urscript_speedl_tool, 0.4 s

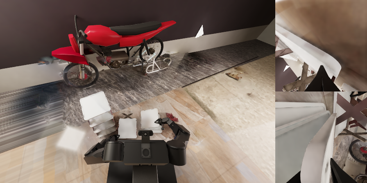R 269 1308 559, -80 60 8, -60 -80 3, 31. L -209 1393 415, 56 67 49, -80 59 11, 0. Camera 1420, 2 77 64, 100 -2 0

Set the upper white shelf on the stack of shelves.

speedl(in_tool([0.005, -0.061, -0.011, 0.33, 0.01, -0.02]), a=5) # right
rq_move(145) # right
speedl(in_tool([0.000, 0.000, 0.000, 0.00, 0.00, 0.00]), a=5) # left
rq_move(255) # left
